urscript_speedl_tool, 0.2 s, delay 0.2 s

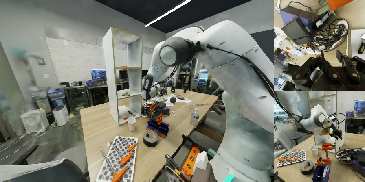R 131 350 871, 13 83 55, -88 35 -32, 42. Camera 597, 0 27 96, 100 0 0

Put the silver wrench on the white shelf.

speedl(in_tool([0.135, -0.201, 0.128, 0.15, -0.07, 0.19]), a=5)
rq_move(133)
